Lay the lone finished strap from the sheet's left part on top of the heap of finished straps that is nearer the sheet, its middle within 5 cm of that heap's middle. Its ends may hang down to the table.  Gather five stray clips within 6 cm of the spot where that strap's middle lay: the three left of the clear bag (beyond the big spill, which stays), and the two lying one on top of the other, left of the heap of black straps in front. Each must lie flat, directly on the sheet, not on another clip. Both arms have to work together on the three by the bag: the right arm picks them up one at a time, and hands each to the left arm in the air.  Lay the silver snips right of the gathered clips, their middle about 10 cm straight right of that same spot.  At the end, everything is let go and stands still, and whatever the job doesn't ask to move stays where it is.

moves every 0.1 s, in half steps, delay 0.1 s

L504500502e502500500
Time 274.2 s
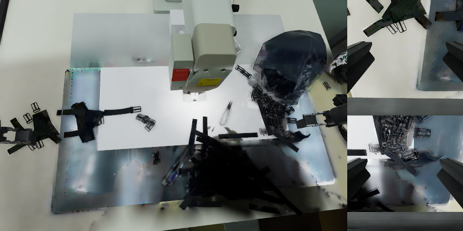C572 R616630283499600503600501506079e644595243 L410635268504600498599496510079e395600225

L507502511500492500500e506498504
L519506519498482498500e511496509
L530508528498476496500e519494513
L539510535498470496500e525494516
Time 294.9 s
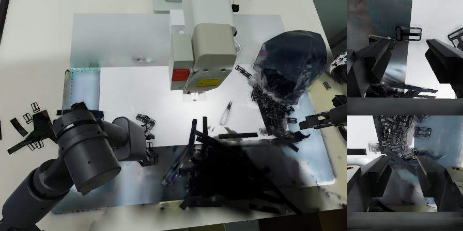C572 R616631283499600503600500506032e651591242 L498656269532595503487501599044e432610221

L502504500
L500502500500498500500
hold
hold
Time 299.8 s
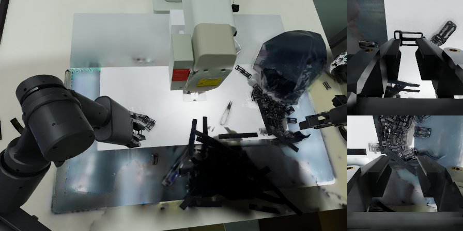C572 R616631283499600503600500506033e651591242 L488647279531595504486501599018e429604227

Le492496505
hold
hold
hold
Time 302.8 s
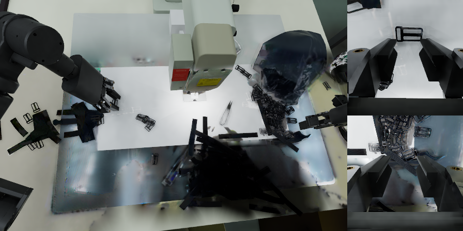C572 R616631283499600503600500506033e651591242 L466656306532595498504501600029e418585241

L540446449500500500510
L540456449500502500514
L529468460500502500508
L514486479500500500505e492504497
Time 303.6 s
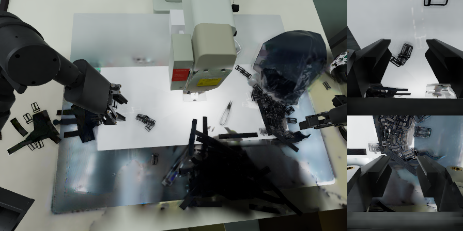C572 R616631283499600503600500506033e651591242 L474645295532595498504500600043e418589239

L511508489e502508496
L537528457500502506500e509530485
L573550413501506508500e520552469
L604556376502508504500e526568454
L612548352500508498500e528570448
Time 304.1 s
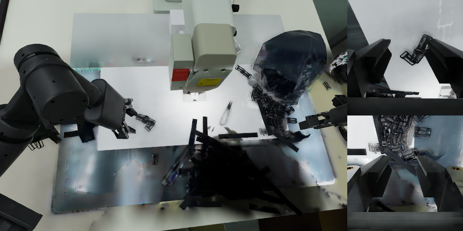C572 R616631283499600503600500506033e651591242 L485651283528596499505500600043e420596235

L599530361498510494500e524558452
L565514405496508494500e517536467
L527504460e505514486
L505502490
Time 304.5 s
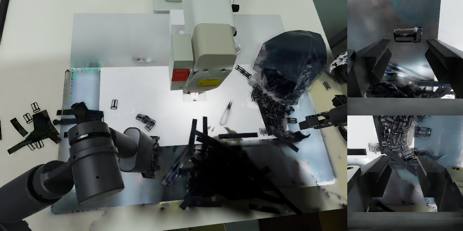C572 R616631283499600503600500506033e651591242 L502657259531595496510501599043e425606227

hold
hold
hold
hold
L498500502500500500484
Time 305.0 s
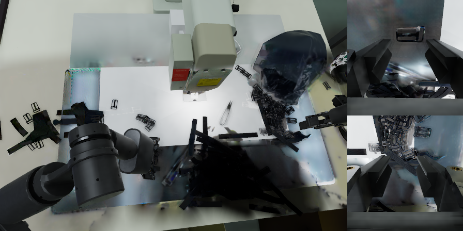C572 R616631283499600503600500506033e651591242 L502657259531595496510501599043e425606226

L498502502500500500484
L496502502500500500489e517516481
L496502502e522520480
L500504498
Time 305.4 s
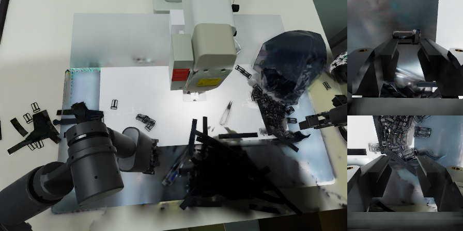C572 R616631283499600503600500506033e651591242 L501657260531595496510501599025e426607225

L500504500
L500506500
Le509508489
L500502500e511510489
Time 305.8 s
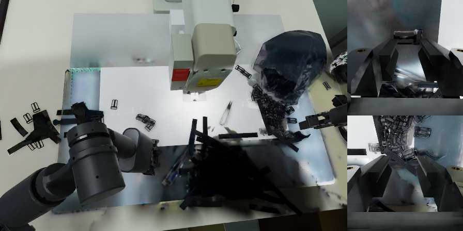C572 R616631283499600503600500506033e651591242 L502658260531595496510501599026e427609224

L500504500
L500504500
L500504500
L500504500
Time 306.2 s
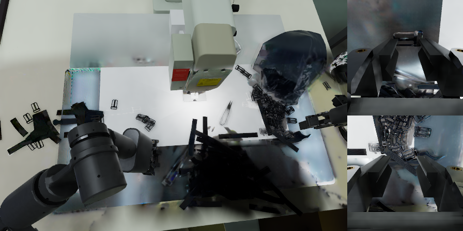C572 R616631283499600503600500506033e651591242 L502658260531595496510501599026e429610222

L500506500
hold
L500502500
hold
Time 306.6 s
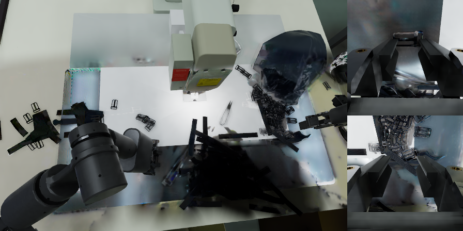C572 R616631283499600503600500506033e651591242 L502659260531595496510501599026e429610222

hold
L500498500
L498496500
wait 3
L500502500
L500504500
L500502500500500500495
L500500500500500500495
L500500500500500500495
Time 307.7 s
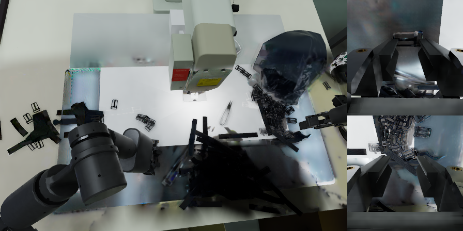C572 R616631283499600503600500506033e651591242 L502659260532595496510501599024e429610222

L500502500500500500494
L500500500500500500495
L500500500500500500494
L500502500500500500494
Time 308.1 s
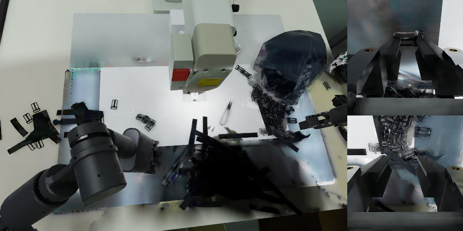C572 R616631283499600503600500506033e651591242 L502659260532595496510501599019e429610222

L500500500500500500495
L500500500500500500495
L498490502500500500507
L496478504
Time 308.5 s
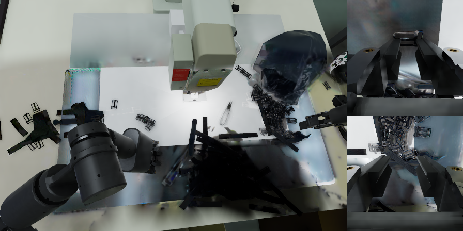C572 R616631283499600503600500506033e651591242 L502659260532595496510501599018e429609223

L481464519
L467454534
L467460534
L472470528
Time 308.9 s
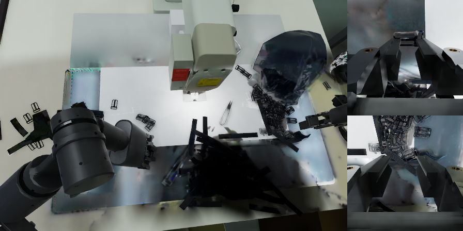C572 R616631283499600503600500506033e651591242 L497652264531595496510501599018e427606226

L485486515
L498496504
hold
hold
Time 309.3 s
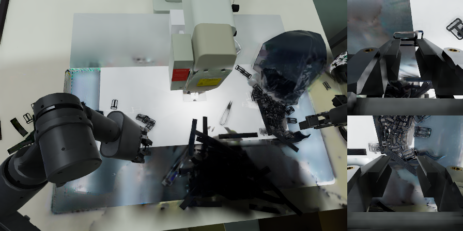C572 R616631283499600503600500506033e651591242 L494649267531595496510501600018e425604228

L489506513e494496504
L458518547500498502500e477486512
L423530584500496504500e460474521
L397532608500492502500e448464526
L385528610500490500500e446462526
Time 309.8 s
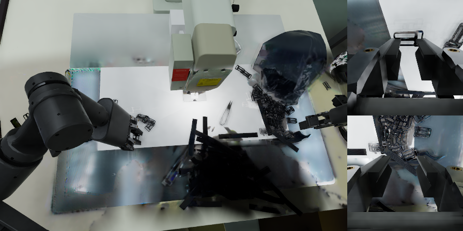C572 R616631283499600503600500506033e651591242 L483654278530595496509501600018e420601231

L397518590500490498500e452466520
L433508557502492498500e469476512
L474500524e488492505
L496500506
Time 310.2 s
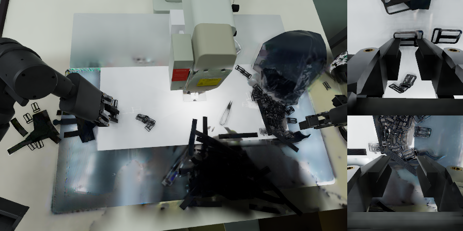C572 R616631283499600503600500506033e651591242 L465658294531595498503501600018e412595234

hold
hold
hold
L500500498500502500514
L500498500500500500511
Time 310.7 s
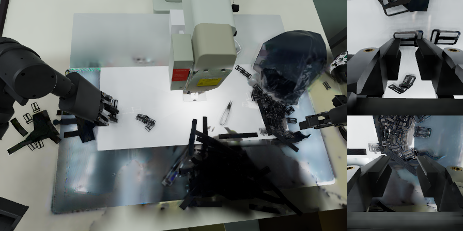C572 R616631283499600503600500506033e651591242 L465658294531595498504501600020e412595234

L500498500500500500508
hold
hold
hold
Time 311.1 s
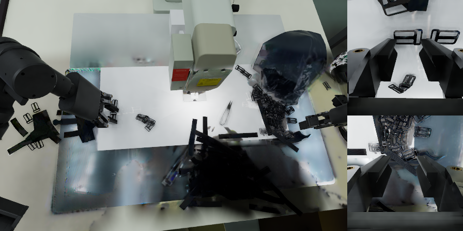C572 R616631283499600503600500506033e651591242 L465658295531595498504500600029e412595234

L506488494500502498500
L513474487498506496500
L535454465499516488505
L554438446499524482505
L548448452497520486506
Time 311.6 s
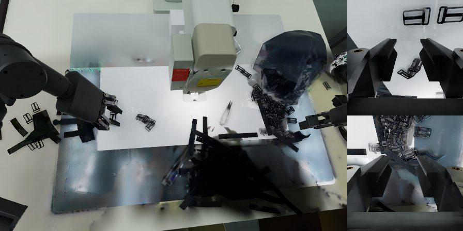C572 R616631283499600503600500506033e651591242 L471650290536593495512500599031e412595235

L537462465497514490500
L519480481498508494500
L504494494
hold
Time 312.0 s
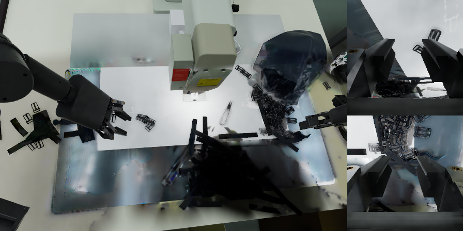C572 R616631283499600503600500506033e651591242 L477644283542590490521501598034e413595235

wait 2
R496502504500498502500e500500500
R485506517502492504500e498502500
R471512534503484510500e494504502
R458518547507478515500e492506501
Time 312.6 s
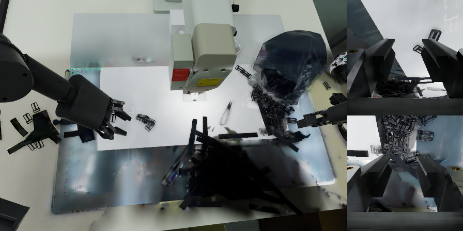C572 R614632286497600503599503510033e650591242 L477644283542590490521501598034e413595235

R447524560511474517500e490506501
R442526572513470519500e488506503
R440528580514468521500e484506503
R439532586519468519500e484508503
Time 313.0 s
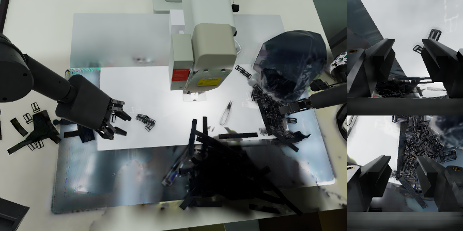C572 R603636300482598510594514532033e648592243 L477644283542590490521501598034e413595235

R443534590523470518500e484508503
R449534592525472516500e482506503
R457534591525474512500e482506505
R465536588525476508500e482504505
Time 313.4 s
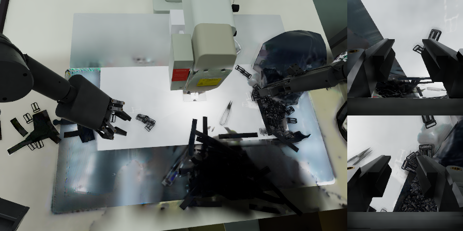C572 R591644319467592520582517555033e645594243 L477644283542590490521501598034e413595235

R474536580526478504500e484506503
R483534571524482502500e486506501
R489532561522486500500e488506501
R496526548518490499500e490506499
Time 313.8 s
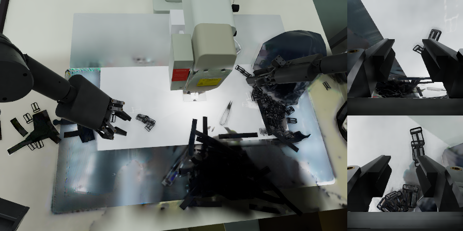C572 R587652335461587531571507570033e641595244 L477644283542590490521501598034e413595235

R499520534512492499500e492504499
R500512520506496498500e496500502
R499504508e498500500
hold
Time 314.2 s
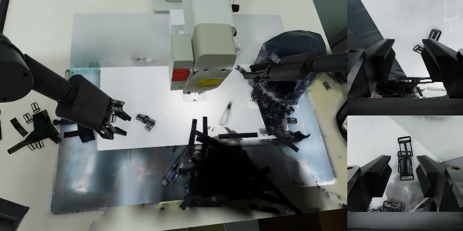C572 R587655341460584536568501574033e640595244 L477644283542590490521501598034e413595235

hold
hold
hold
R498500502500500500479
R498500504500500500479
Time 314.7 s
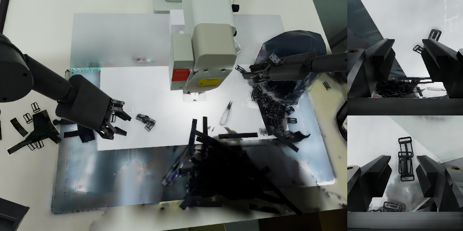C572 R586656341460584536568501574030e640595244 L477644283542590490521501598034e413595235

R498500504500502500486
R498502506
hold
R500502502
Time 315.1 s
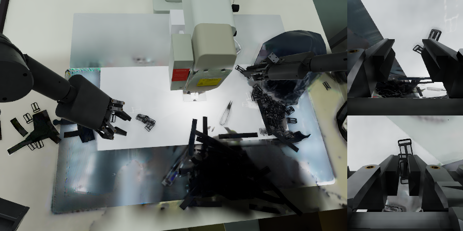C572 R586656342460584536568501573010e639595244 L477644283542590490521501598034e413595235

R502502500
R500504500
R500506500
R500506500
R500504500
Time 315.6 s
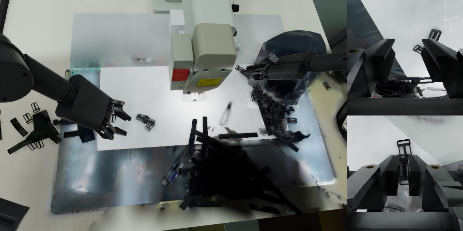C572 R586656343460584536568501573010e639595244 L477644283542590490521501598034e413595235

R500504500
R500506500
R500506500
hold
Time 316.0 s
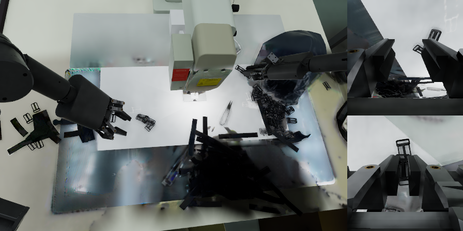C572 R586657343460584536568501573010e639595244 L477644283542590490521501598034e413595235

R500502500
R500504502
R500506500
R500506500
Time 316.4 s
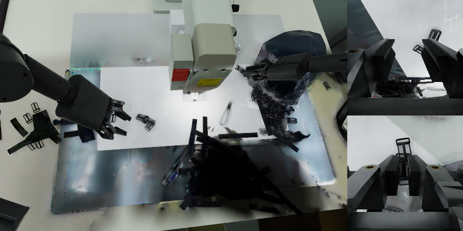C572 R586657343460584537568501573010e638596244 L477644283542590490521501598034e413595235

R500500500
R500500500
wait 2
R500502500
R500504500
R500504500500500500495
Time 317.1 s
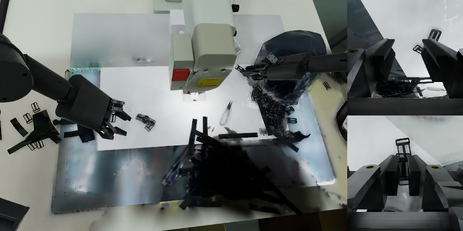C572 R586657343460584537568501573010e638596244 L477644283542590490521501598034e413595235

R500502500500500500495
R500502500500500500495
hold
hold
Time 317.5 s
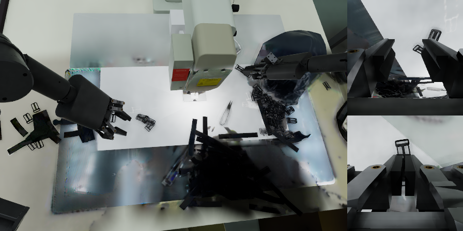C572 R585657344460584537569500573003e638596244 L477644283542590490521501598034e413595235

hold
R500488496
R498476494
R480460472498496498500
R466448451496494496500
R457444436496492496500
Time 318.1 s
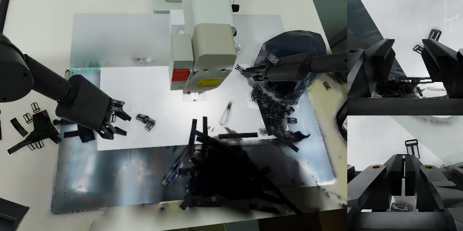C572 R583653338460585535567501574003e640596244 L477644283542590490521501598034e413595235

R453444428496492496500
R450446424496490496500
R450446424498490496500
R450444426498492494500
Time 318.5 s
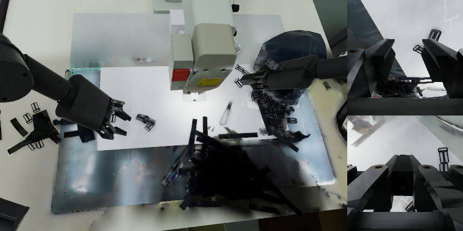C572 R573641323461587530563501578000e640595244 L477644283542590490521501598034e413595235

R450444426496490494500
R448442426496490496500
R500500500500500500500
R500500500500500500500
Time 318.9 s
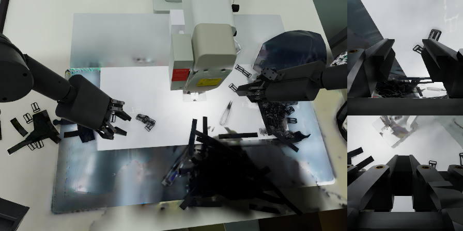C572 R563630311462589527559501581000e637592246 L477644283542590490521501598034e413595235

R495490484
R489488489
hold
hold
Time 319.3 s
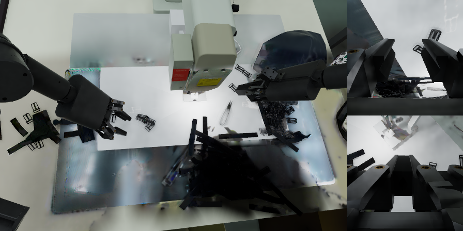C572 R563629310462589527559501581000e637592247 L477644283542590490521501598034e413595235

hold
R500500500500500500533
R500500500500500500533
R500500500500500500526
R500500500500500500507
hold
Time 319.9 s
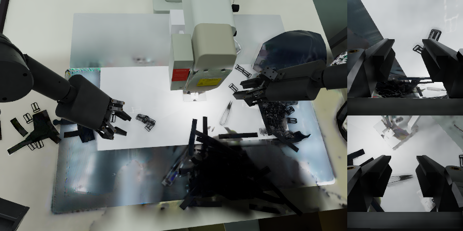C572 R563629310462589527559501581032e637593246 L477644283542590490521501598034e413595235

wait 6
R499514512502504502500e500510494
R507548541503514508500e502532476
R521590568505522512500e503554456
R541618573507528509500e506562444
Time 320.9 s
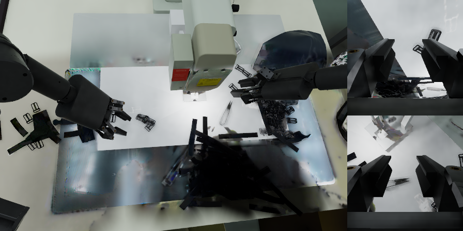C572 R564636315461587530564502577032e638597243 L477644283542590490521501598034e413595235

R552616558508526505500e506556444
R542580533506516502500e505538460
R519534513502506500500e501514484
R504510500
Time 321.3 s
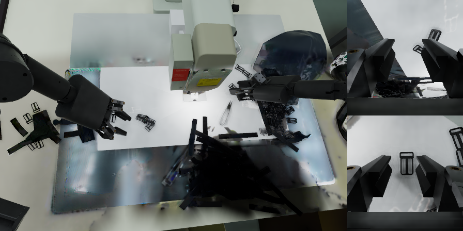C572 R573657325464584539575501567032e639606234 L477644283542590490521501598034e413595235

hold
hold
hold
R498500502500500500480
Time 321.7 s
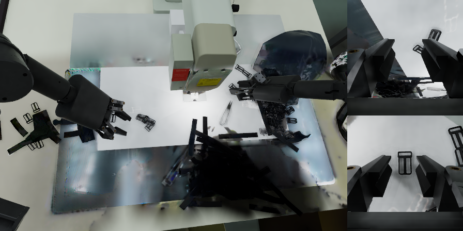C572 R573657325464584540575501567032e639606234 L477644283542590490521501598034e413595235

R498500504500500500480
R498500504500498500487
R498500504
R498502502
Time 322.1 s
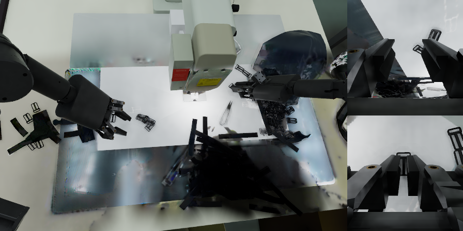C572 R573657326464584540574500567009e638606234 L477644283542590490521501598034e413595235

R498504502
R500504500
R500504500
R500506500
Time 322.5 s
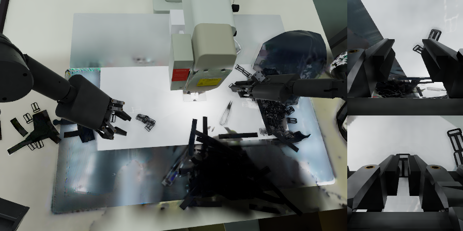C572 R573657327464584540574500567010e638606234 L477644283542590490521501598034e413595235

R500506500
hold
R498502500
R498504500
